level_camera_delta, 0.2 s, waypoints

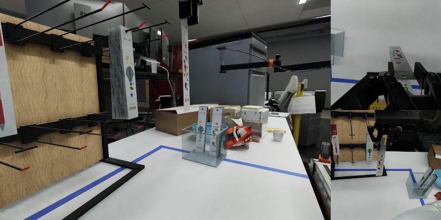R 47 -132 327, 2 100 0, -46 1 -89, 33. Camera 267, 0 13 99, 100 2 0

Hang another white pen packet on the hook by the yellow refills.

R469502494500503502468
